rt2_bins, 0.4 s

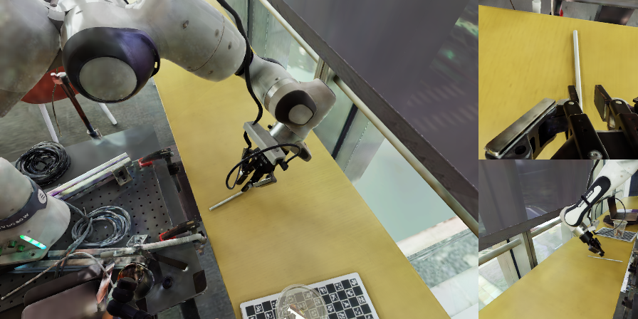R 522 -49 40, -68 -14 -72, -21 98 1, 25. Camera 356 -457 756, 21 56 -80, 94 -35 0

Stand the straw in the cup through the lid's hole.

0 128 128 128 128 128 128 182
